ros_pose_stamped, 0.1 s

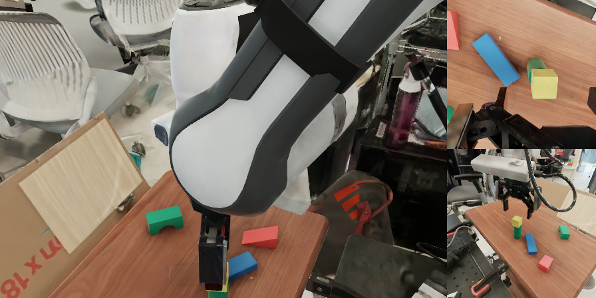R 474 -24 110, 0 0 -100, -38 92 0, 88. Camera 284 324 574, 38 -72 -58, -89 -46 0
pose: {position: {x: 0.4745, y: -0.0235, z: 0.1099}, orientation: {x: 0.196, y: -0.981, z: -0.001, w: 0.001}}
gripper: {position: 0.0884}

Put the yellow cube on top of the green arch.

pose: {position: {x: 0.4768, y: -0.0233, z: 0.0965}, orientation: {x: 0.192, y: -0.981, z: -0.001, w: 0.002}}
gripper: {position: 0.0868}
